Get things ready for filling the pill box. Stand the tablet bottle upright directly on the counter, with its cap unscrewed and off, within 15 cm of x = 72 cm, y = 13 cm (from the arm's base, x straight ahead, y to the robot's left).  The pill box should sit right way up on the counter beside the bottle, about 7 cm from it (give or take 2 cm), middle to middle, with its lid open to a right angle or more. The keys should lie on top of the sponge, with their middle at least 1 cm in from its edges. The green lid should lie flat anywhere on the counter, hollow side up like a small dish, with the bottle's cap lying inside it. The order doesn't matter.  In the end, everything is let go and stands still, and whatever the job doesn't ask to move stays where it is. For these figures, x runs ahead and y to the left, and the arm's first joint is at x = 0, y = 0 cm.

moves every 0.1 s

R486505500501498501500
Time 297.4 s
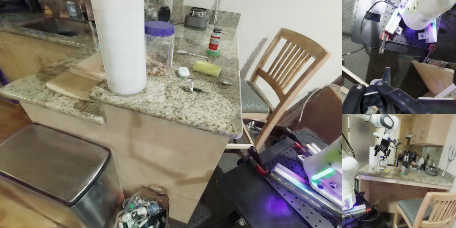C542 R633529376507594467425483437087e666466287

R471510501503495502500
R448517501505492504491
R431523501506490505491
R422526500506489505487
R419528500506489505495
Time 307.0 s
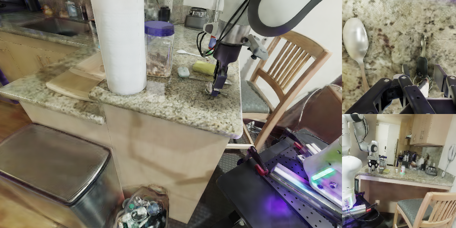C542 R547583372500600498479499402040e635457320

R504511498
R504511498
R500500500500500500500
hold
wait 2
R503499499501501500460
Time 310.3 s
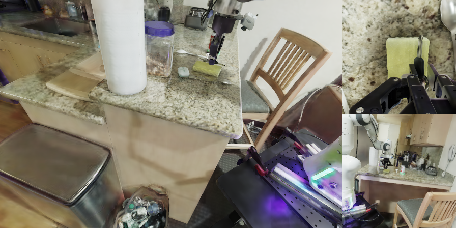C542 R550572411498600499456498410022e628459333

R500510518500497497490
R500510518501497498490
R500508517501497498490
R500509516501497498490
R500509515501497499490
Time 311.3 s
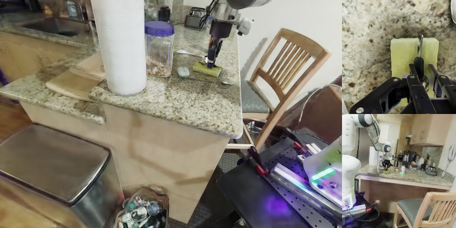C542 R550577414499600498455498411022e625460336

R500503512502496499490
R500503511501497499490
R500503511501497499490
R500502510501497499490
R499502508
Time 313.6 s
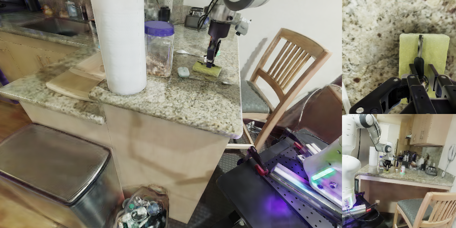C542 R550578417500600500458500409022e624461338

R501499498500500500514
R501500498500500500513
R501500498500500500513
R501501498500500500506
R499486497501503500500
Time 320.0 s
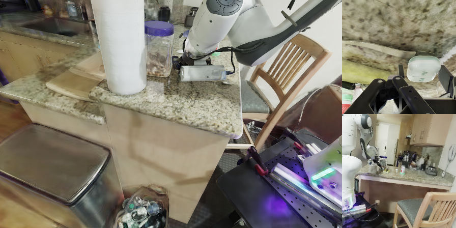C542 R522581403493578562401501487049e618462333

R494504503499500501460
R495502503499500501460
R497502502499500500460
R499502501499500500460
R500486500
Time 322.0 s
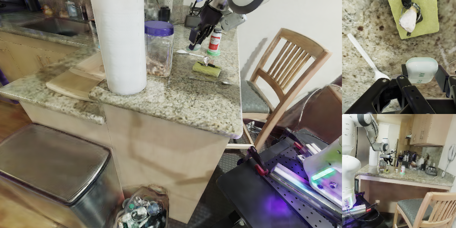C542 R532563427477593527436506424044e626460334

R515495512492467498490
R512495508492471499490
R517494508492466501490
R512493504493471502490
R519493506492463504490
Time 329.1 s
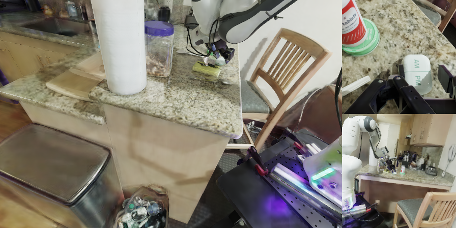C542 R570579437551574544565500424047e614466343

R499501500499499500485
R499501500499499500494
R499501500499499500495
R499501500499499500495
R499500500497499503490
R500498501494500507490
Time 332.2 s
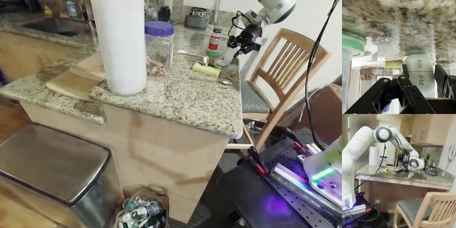C542 R578574441436551443566499425042e634482377

R496499508498500504490
R497500507498500503490
R498501506
R499500504
R499499502
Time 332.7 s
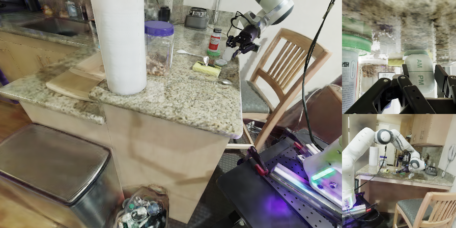C542 R577574444434548442566499425042e634485379

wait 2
R500499498
R500499498
R501499498
R501499498
R501499498
R501499498
R501499498
R500499498
R500499498
R501499498
R501499498
R500500498
R500500498
hold
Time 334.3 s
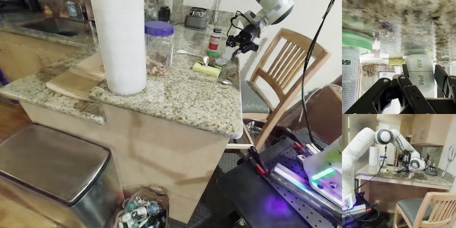C542 R576574444434548442566500425042e634485379

hold
hold
hold
hold
hold
R500501501501500500520
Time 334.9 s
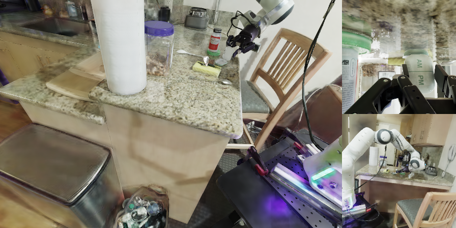C542 R576574443434548442566499425042e634485379

R500501501501500500520
R500501501501500500520
R500501501501500500511
R504487505501501498500
R508473510501501496500
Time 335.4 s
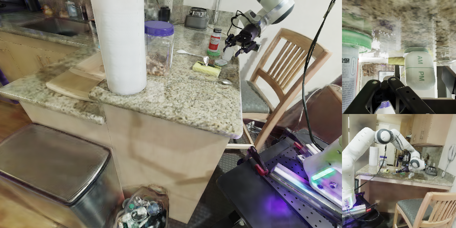C542 R577573444434548442565499424062e634484378

R514460527504505484500
R520452541507509472500
R519455550510512463500
R513461552512515459500
R498469546513518458500
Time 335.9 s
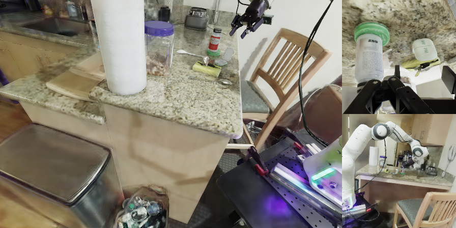C542 R583556458449575458551487415062e632477371

R487476541514520459500
R472479531516522460500
R461479524518523462500
R457481517518522467500
R459483513517520471500
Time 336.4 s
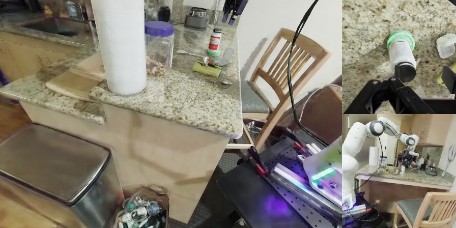C542 R569547466485598487519490402062e621473362

R471493512514516479500
R482502513511512485500
R495507513506508491500
R503508513503505494500
R505508512501503496500
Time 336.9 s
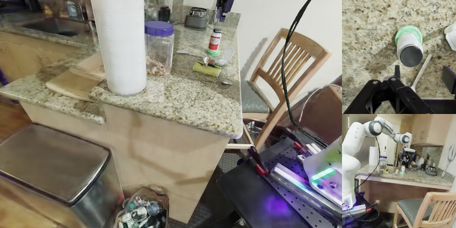C542 R562545466498600498506499400062e616473359

R504507511501502497500
R501507510501501497500
R500506509
R499506508
R498503507
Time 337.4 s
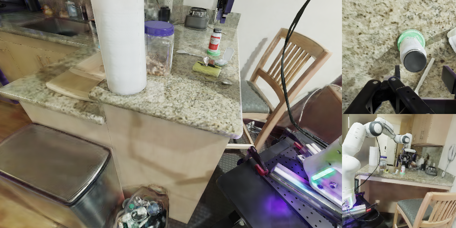C542 R563547468500600499505499400062e615473360

R498501505
R499499503
R500498500
R501498499
R501499498
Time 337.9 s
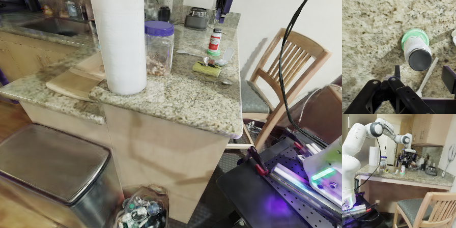C542 R562547469500600500505500400062e615475361

R502499497
R502500497
R502500497
R502500497
R501500497
R501500498
R500500498
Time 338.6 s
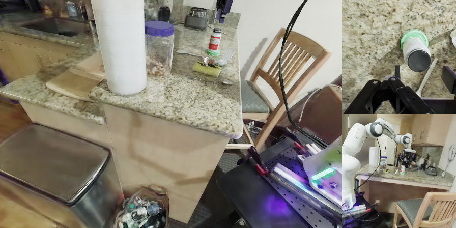C542 R563547469501600500505499400062e615475361

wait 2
R500506499
R500514499
R500521499
R500526499
R498526501
R497523502
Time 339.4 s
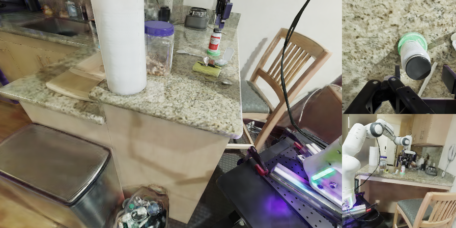C542 R564553468502600498505498400062e614475361

R497518502
R497513503
R497509503
R497506503
R497505503
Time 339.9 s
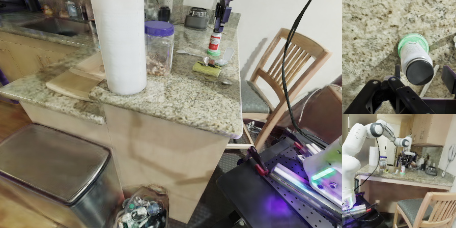C542 R564556468502600498505498400062e614475361

R497505503
R497505503502499502460
R497504501501499502460
R498503500501499501460
R498501499500499501460
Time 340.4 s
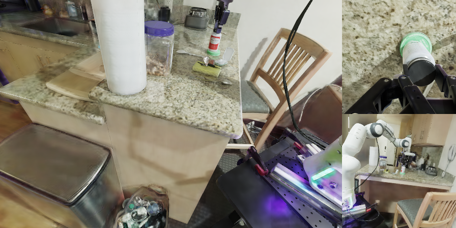C542 R563557469501600499505499400041e614475361

R499499499500500501460
R500499499500500501461
R496490489500506501461
R492481480500513501461
R484476459500528501490
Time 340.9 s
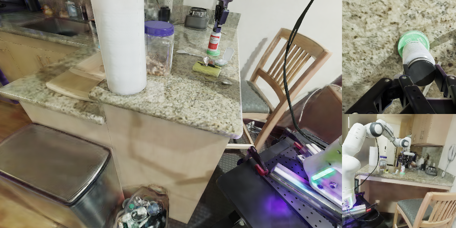C542 R562556467500600500498500400039e615474359

R477473441500541500490
R474477429500548500490
R477483426500550499490
R485500438500543499490
R492515450501536499490
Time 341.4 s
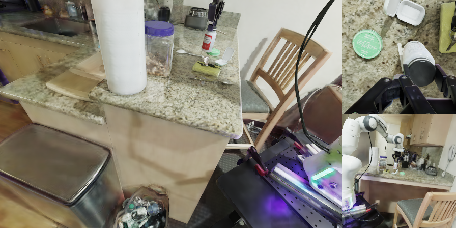C542 R549550443499600499447498415039e618466347

R501524470501525498490
R506526485501515498490
R508520495501509498490
R507513500501505499490
R506506501501504499490
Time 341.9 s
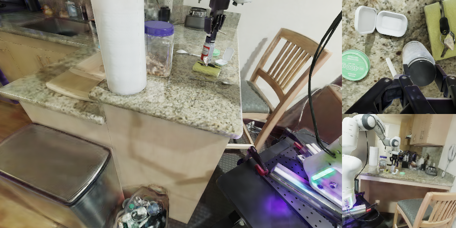C542 R550560437499600498435498424039e619464343

R504502502501503499490
R504499503501503499490
R503497503501503499490
R503497502501503499490
R503497502501503499490
R503497502501503499490
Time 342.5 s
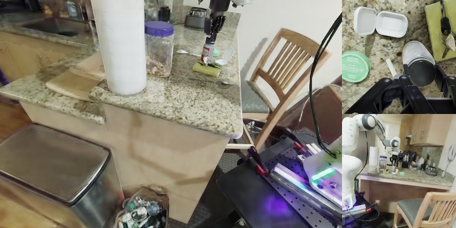C542 R550561437499600499434498425039e619464343

R503497502
R503497502
R501497501
R500498500
hold
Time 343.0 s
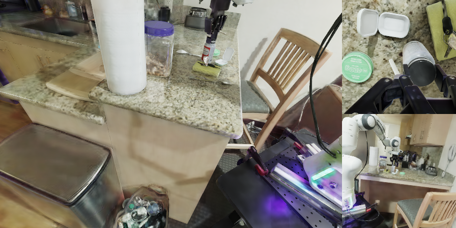C542 R551560438500600500433500426039e619464343

hold
hold
hold
hold
R500500499500500499525
R500500499500500499525
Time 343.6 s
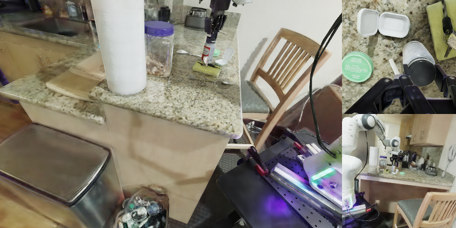C542 R550560438500600500433500426042e620464343

R502491503498506503526
R504482507496512506520
R508484515490526513515
R510490521485537519506
R513500527479544521506
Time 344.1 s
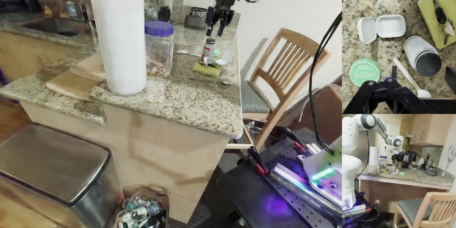C542 R554556442487599494416486447069e622464345

R514508530476546521500
R510514532472546519505
R506517534469545518500
R504518536465544516506
R504518538463542515500
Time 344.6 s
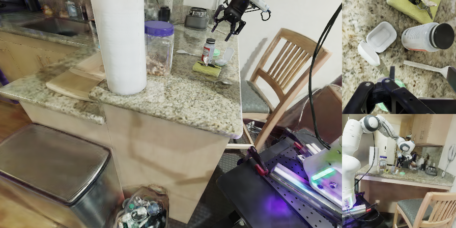C542 R561560450456587477410458513076e623468355

R505518541460540513507
R505518542458538512500
R506518543456535511506
R507519543454533510500
R506519541456528509500
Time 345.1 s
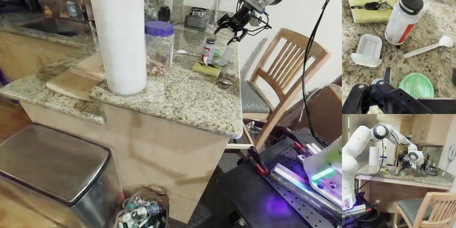C542 R567565461432563464437473573084e624481373

R504518538459523508500
R501517532468516507500
R499516526476511506500
R496510520485506505500
R494504515492503504500
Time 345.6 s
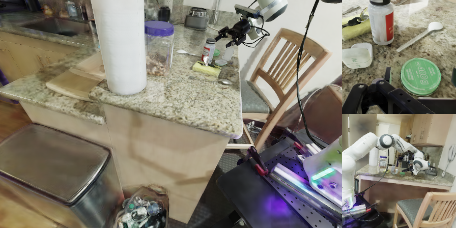C542 R569572468422547458452499588084e627495385

R494499512496502504500
R495496511497501504500
R496496510498501504500
R497498510498501504500
R499500508498501503500
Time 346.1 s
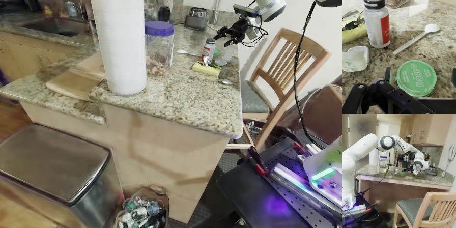C542 R568571469421545458453500588084e627497387

R500501506
R500500504
R499499502
R499498500
R499498499
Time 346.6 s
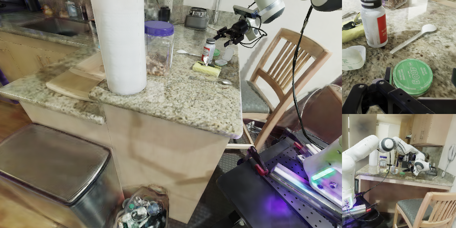C542 R568572471421543458453501588084e628500389

hold
hold
R500500498
R500500498
R500500498
R500500498
R500500498
R500500498
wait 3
R501500499
R501500499
R498510496
R495519493
R491526491
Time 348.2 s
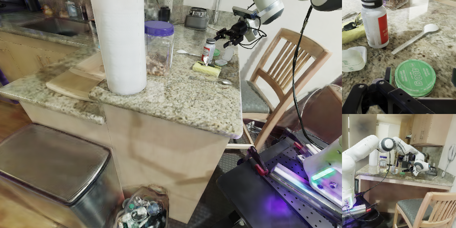C542 R567574469421543457453503588084e627500389

R488530491
R487526493503500501500
R487520495504500501500
R490513498504500502500
R492508500504500502500
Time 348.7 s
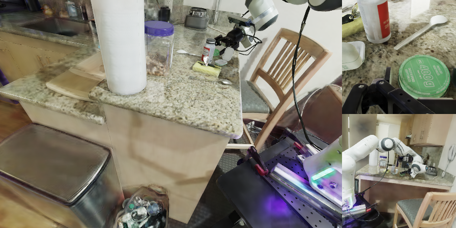C542 R563581465422544456453504588084e625500388

R494505502504501502500
R496503504504501502500
R497502504504501503500
R497501504504500503500
R497501504504500503460
